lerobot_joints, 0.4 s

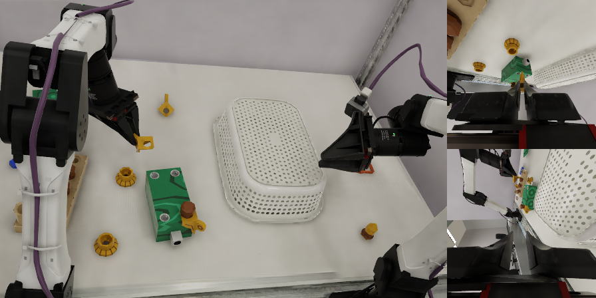R joints -16 88 57 -66 -76 -21, 240 -201 188, 23 94 -26, 18 -30 -94, 31. L joints -9 119 105 -81 17 -56, 345 175 122, -12 -28 -95, 75 -65 10, 8. Camera -249 190 731, 66 -24 -71, -15 -97 19
{"right_j1.pos": -15.7, "right_j2.pos": 87.6, "right_j3.pos": 57.5, "right_j4.pos": -66.1, "right_j5.pos": -75.5, "right_j6.pos": -21.2, "right_grip.pos": 34, "left_j1.pos": -8.6, "left_j2.pos": 118.5, "left_j3.pos": 105.1, "left_j4.pos": -81.1, "left_j5.pos": 16.8, "left_j6.pos": -56.0, "left_grip.pos": 9}

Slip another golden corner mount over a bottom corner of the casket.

{"right_j1.pos": -15.7, "right_j2.pos": 87.6, "right_j3.pos": 57.5, "right_j4.pos": -66.1, "right_j5.pos": -75.5, "right_j6.pos": -21.2, "right_grip.pos": 34, "left_j1.pos": -9.1, "left_j2.pos": 121.6, "left_j3.pos": 98.3, "left_j4.pos": -76.7, "left_j5.pos": 16.1, "left_j6.pos": -57.9, "left_grip.pos": 0}
